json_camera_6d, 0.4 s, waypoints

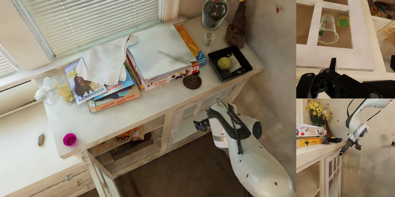R 267 94 1133, -39 -7 92, -76 58 -28, 89. Camera 979, -1 -45 -89
{"arm": {"position": [0.267, 0.094, 1.133], "rotation": [0.513, 0.811, 0.282, -0.763, 0.581, -0.284], "gripper": 0.089}}

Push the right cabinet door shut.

{"arm": {"position": [0.265, 0.094, 1.136], "rotation": [0.511, 0.817, 0.268, -0.770, 0.573, -0.281], "gripper": 0.088}}
